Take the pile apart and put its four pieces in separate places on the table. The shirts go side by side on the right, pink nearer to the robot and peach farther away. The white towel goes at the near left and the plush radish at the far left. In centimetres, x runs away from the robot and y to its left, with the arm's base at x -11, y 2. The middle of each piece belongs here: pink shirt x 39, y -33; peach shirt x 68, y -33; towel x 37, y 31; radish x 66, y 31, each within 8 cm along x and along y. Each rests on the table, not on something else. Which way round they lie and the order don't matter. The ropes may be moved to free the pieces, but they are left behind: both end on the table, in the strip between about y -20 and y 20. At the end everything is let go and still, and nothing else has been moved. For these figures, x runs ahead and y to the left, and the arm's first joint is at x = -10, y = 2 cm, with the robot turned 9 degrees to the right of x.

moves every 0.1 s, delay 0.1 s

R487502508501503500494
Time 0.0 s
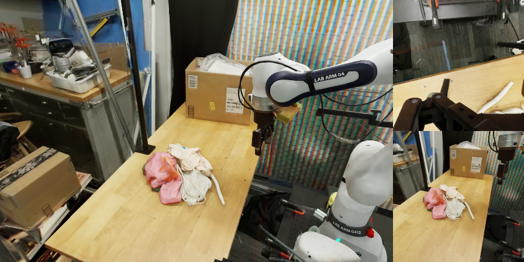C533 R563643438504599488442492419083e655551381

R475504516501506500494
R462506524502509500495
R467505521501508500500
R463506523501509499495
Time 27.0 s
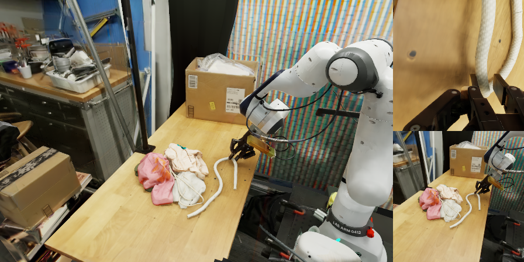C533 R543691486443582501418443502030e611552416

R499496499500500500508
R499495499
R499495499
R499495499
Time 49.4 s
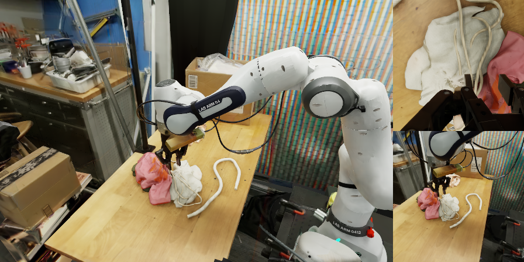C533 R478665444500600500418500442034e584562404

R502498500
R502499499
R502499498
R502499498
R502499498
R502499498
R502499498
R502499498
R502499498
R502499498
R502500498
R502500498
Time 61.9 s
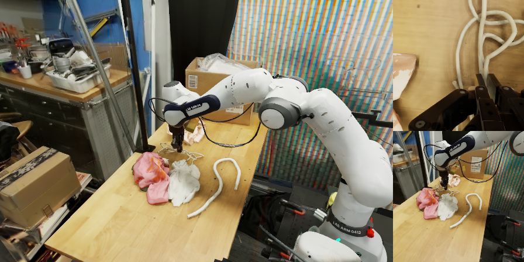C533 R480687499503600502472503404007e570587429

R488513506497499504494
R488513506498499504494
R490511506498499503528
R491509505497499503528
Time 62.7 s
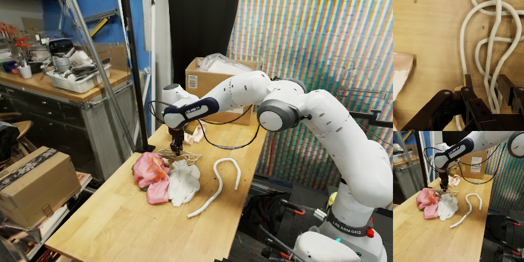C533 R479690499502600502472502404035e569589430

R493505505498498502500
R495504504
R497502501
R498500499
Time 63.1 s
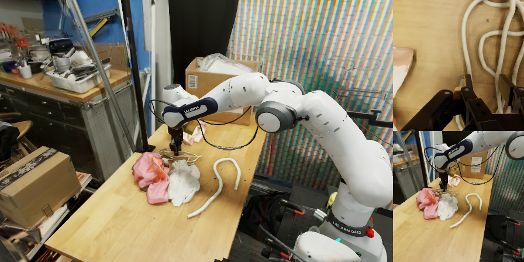C533 R477691501500600500473500404034e569591432

R500499498
R501498498
R503498498
R503499498
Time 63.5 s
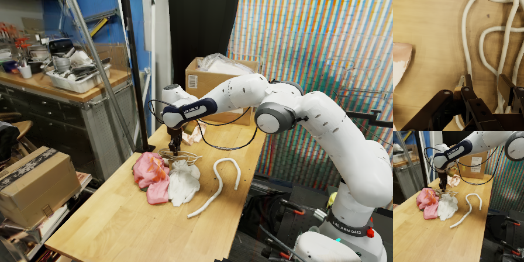C533 R476691501500600500473500404034e568592432

R503499498
R503499498
R503499498
R503499499
R502499499
R502498499
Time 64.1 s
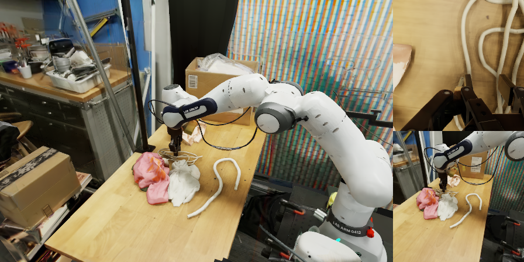C533 R477691501500600500473500404034e568592432

R502498499
R502498499
R501498499
R502499499
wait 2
R502500500
hold
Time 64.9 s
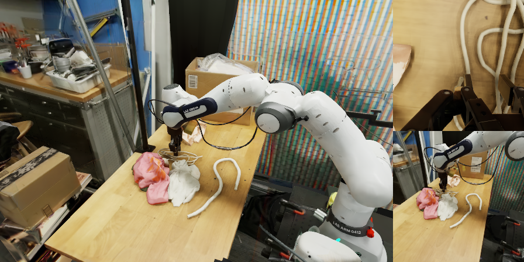C533 R477691500500600499473500404034e569591432

R501478500
R501455500
R499439492500501501500
R497431485499502501500
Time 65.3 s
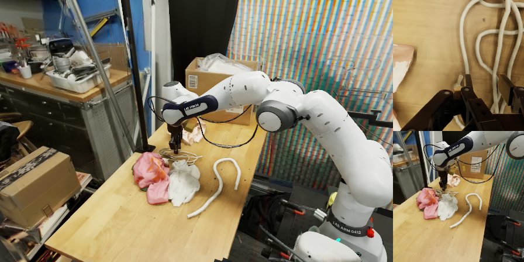C533 R477683500500600499473499404034e570588431

R495445480495507504508
R494464477490512506508
R493483473486516509514
R493494471484518510507
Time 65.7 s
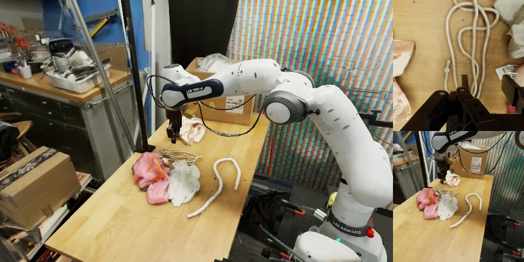C533 R476667493495600493467491406043e574580428

R493499468483520510513
R491498466483520511506
R489498464484521512512
R489497463484521512506
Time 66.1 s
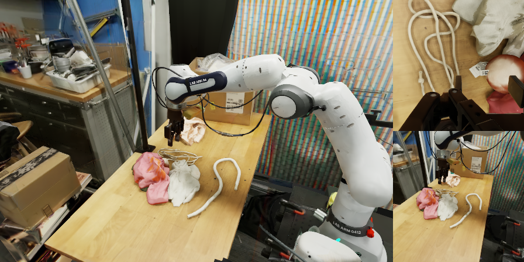C533 R474667483483596478454472416056e578576428

R490497462484521512514
R491496462484521512510
R492496466485520511514
R493496471487518510508
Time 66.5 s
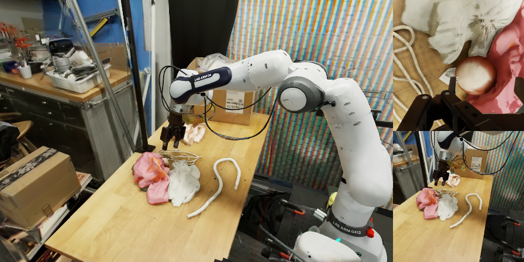C533 R470667471468589466445454431070e582571426

R494496477489516508507
R495497486493513506500
R495497490494511505507
R494496493495510505507
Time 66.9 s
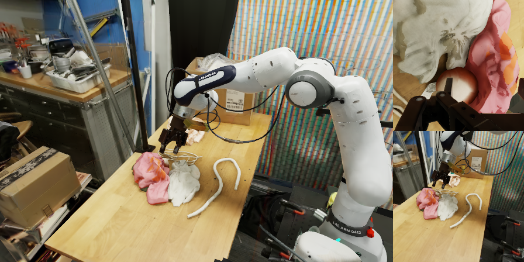C533 R470667463459583462441444441078e585567424

R494496494495510505505
R493496495495509505500
R493496496495509504500
R493496496496508504500
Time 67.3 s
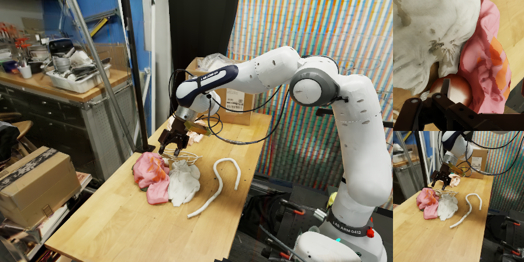C533 R469666460454580460440440448083e587565423

R493497499497507504500
R493497501498506503500
R493497502498506503500
R493497504499505503500
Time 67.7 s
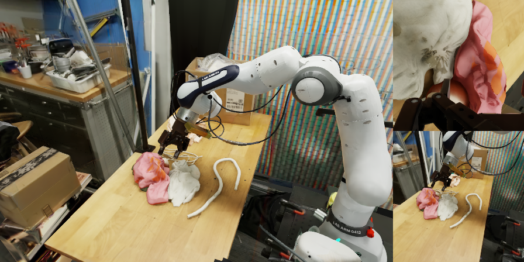C533 R469666458452578460439437452083e588565422

R493497505500504503500
R494497506500504502500
R493496506500504502500
R493496507500503502500
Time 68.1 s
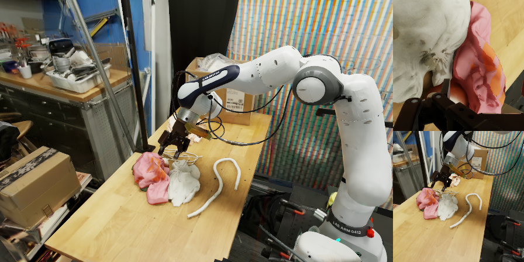C533 R469666457451578460439437453083e588564422

R493497507500503502500
R494497506500503502500
R495498504
R497499502
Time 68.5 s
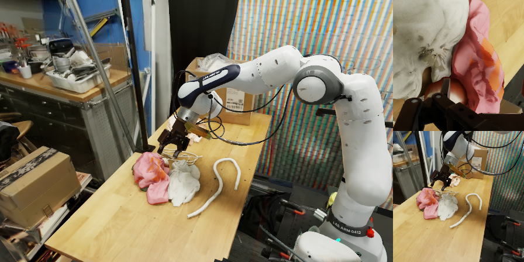C533 R468665459449577461439436454083e588564423

R498500501
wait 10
R491512495500498500500
R485522491
R480528489500497500500
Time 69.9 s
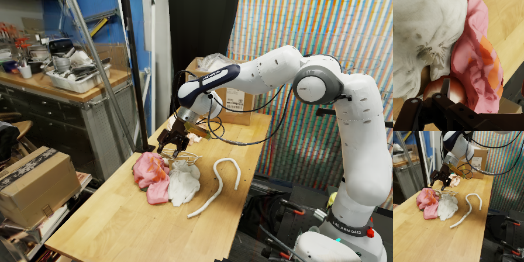C533 R467666458449577461439436454083e587565423

R482524492500497500500
R483522493
R484518495
R486515495
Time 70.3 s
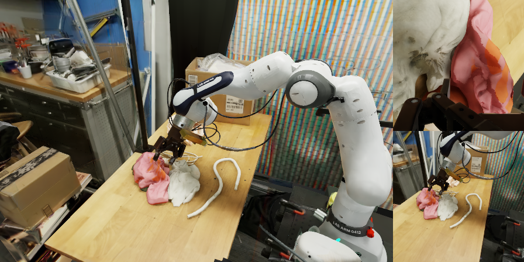C533 R463673455450577459438436454083e584569425

R487513494
R488512494
R489510495
R490509496
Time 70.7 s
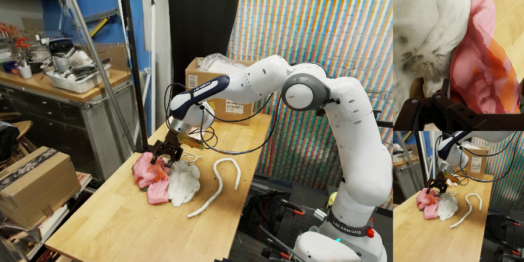C533 R460677454450577459439436454083e581571425

R491509496
R491509496
R493508496
R494506497
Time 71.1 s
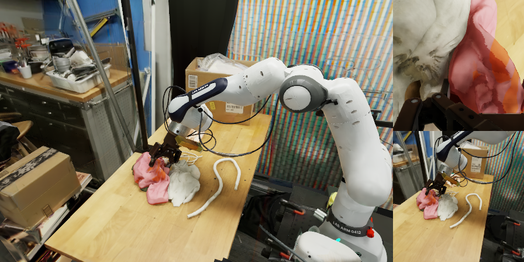C533 R459679453450577459439436454083e580572426

R495504499
R496503499502498502460
R496502499502498502460
R496502499501498501460
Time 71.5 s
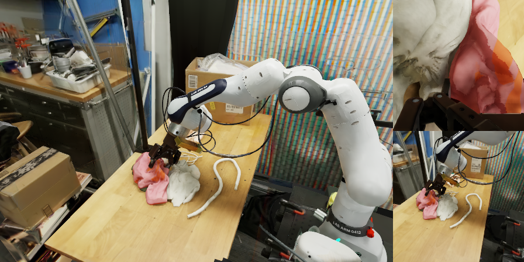C533 R458679453450577460439436454072e580573426

R497502499501498501460
R498503499501499501460
R499503500501499501460
R500503501501499500460
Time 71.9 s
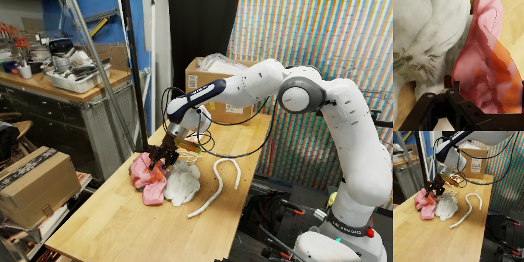C533 R457679452449576460440435453061e579573425

R501503501501500500460
R501503501
R502502501
R502502501
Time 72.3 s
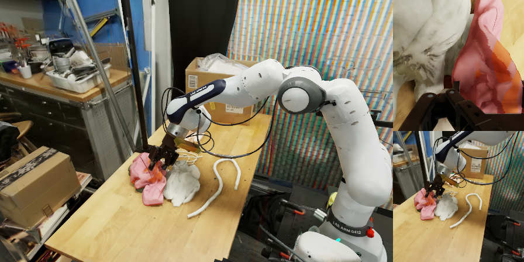C533 R457679452449576460440435452061e579573425

R502502501
R502502501
R502502500
R502502500
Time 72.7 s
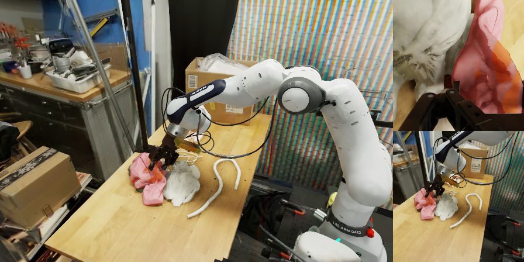C533 R457679452449576460440435452061e579573425

R502502500
R502502500
R502502500
R502502500
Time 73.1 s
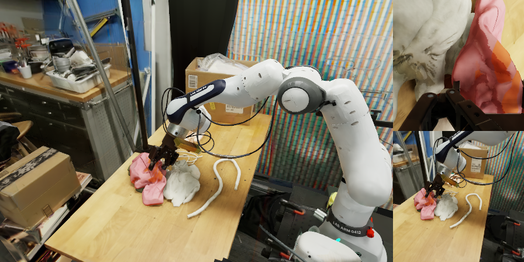C533 R457679452449576460440435452061e579573425

R502502499
R502486499
R502471499
R503456500
R504441500
R510426502
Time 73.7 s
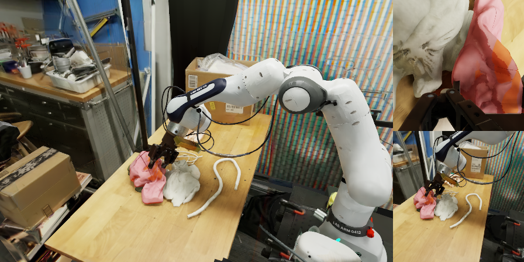C533 R456674454448576462441435452061e581571424

R518418503498499497490
R524416506498499496490
R527418507498499496490
R524439504498499496490
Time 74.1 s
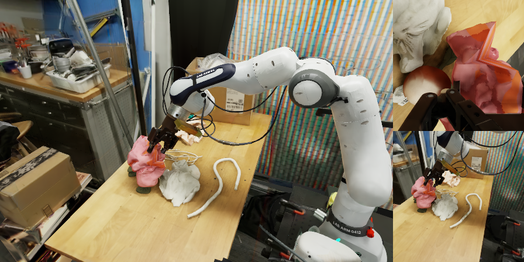C533 R458654456447575462442434451061e586565422

R520458501498499495490
R516477498498500495490
R513488497498500495490
R512491496498500495490
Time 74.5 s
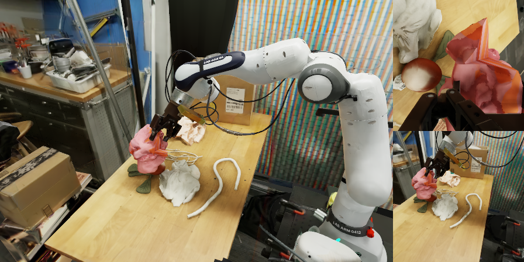C533 R461646458446575461442434452061e590562420

R512491496498499495490
R512491496498499495490
R511491497498499495490
R509490498498500497490
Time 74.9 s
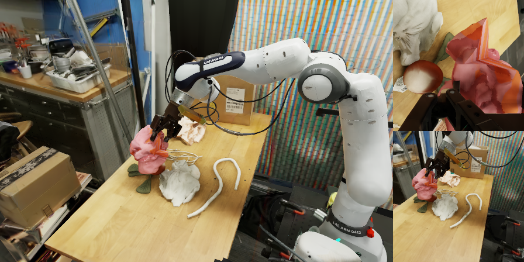C533 R462646457449576460441435452061e591562420

R506489499
R503492499
R501496498
hold
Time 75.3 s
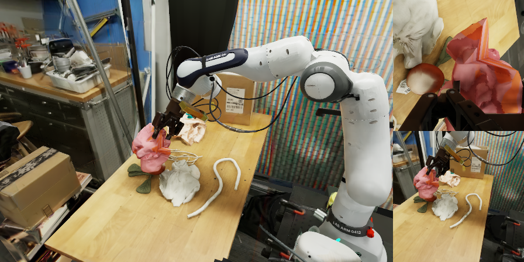C533 R464643457450576460440435453061e592561420

R499503499
R499503500
R500503501
R500503501
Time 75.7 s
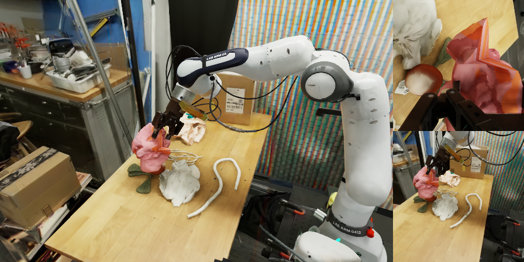C533 R464643456450576459440435453060e592561420

R499503501
R499502501
R499502501
R498501501
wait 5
